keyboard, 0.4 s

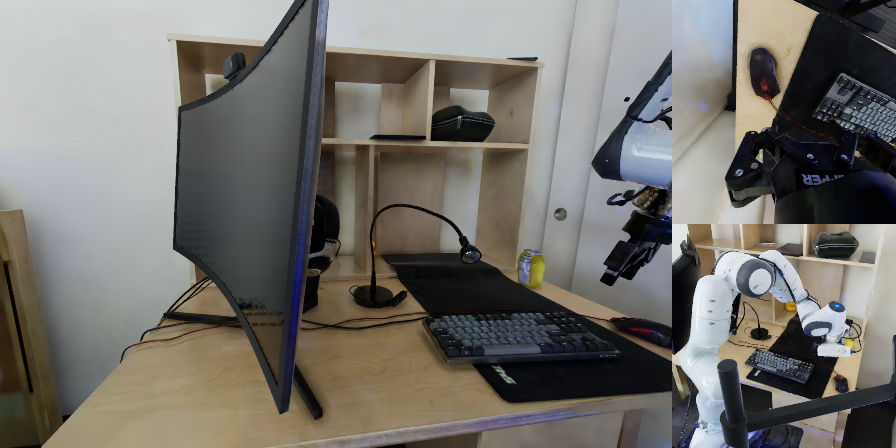R 638 229 578, -12 96 25, -91 -1 -41, 88. Camera 362, 0 17 99, 100 -1 0

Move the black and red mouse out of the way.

> d36 f18 s9 i1 q2 j1
